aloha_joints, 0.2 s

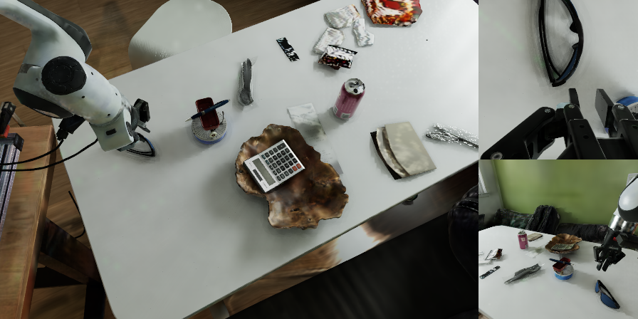R joints 12 10 14 -149 47 171 11, 438 182 107, 14 24 -96, 52 81 28, 25. Camera 648 -308 897, 4 45 -89, 100 -8 0
[0.202, 0.177, 0.242, -2.593, 0.825, 2.985, 0.186, 0.28]

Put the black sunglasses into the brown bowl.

[0.307, 0.117, 0.195, -2.665, 0.651, 3.010, 0.369, 0.36]
